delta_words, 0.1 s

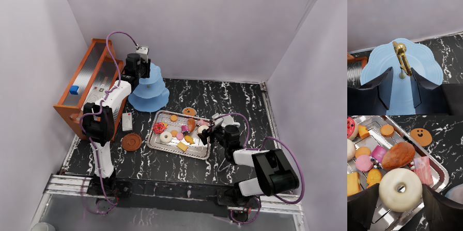R 185 889 500, -57 33 75, 80 0 60, 69. L -132 728 790, 23 34 91, 97 0 -24, 30. Camera 973, 2 83 56, 100 -2 0

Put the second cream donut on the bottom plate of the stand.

R up 4 away 1 ccw 1 close 5 L close 1
